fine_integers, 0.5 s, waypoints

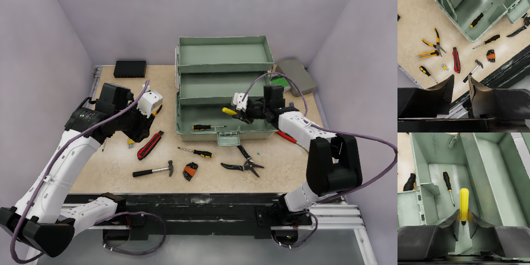R 384 -139 123, 37 79 -49, 92 -21 34, 18. L 246 199 227, 48 -35 -81, -65 -76 -5, 38. Camera -109 12 864, 48 0 -88, 0 -100 0
38409,-13907,12332,-17524,-16976,-13266,1840,24579,19882,22685,26539,-10056,8952,3790

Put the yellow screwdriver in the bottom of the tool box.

40891,-15486,6898,-17105,-17261,-13751,8,24555,19890,22672,26543,-10061,8934,3840
